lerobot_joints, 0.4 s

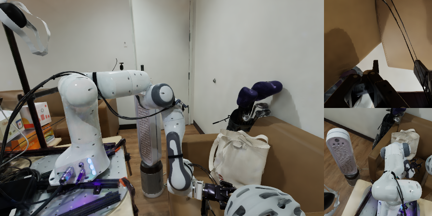R joints 17 90 -19 -92 -129 103 -160, 618 -215 -51, 80 -60 3, 59 80 11, 56. Camera 118 -638 563, 29 91 -30, 95 -32 -4
{"j1.pos": 17.0, "j2.pos": 90.3, "j3.pos": -19.0, "j4.pos": -91.8, "j5.pos": -128.7, "j6.pos": 102.7, "j7.pos": -160.5, "grip.pos": 63}

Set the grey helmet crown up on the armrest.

{"j1.pos": 19.8, "j2.pos": 88.9, "j3.pos": -19.7, "j4.pos": -94.3, "j5.pos": -125.9, "j6.pos": 103.6, "j7.pos": -160.3, "grip.pos": 62}
